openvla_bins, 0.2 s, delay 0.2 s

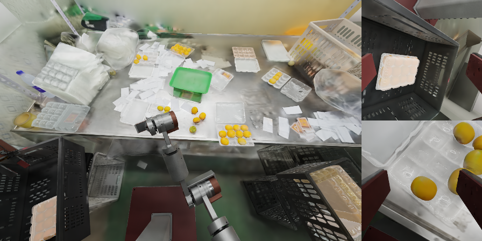R -180 0 717, -24 -8 97, 91 -38 20, 63. L -765 232 555, 51 77 39, 49 12 -87, 84. Camera 764, 0 -46 -89

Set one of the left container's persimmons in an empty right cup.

129 135 141 127 128 128 192 128 128 128 128 128 128 254
